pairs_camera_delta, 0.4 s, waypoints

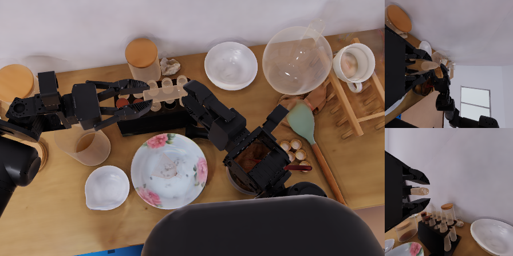R -9 -78 732, -67 -69 27, -10 45 89, 44. L -98 -66 712, 96 -19 20, 24 93 -29, 28. Camera 916, 0 -30 -95

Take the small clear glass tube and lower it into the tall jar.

R: position x=+38 y=+11 z=+0 rotation rx=+0.0 ry=+0.1 rz=-0.1 | L: position x=-39 y=+9 z=-9 rotation rx=-2.3 ry=-10.2 rz=+3.6 grip=-17
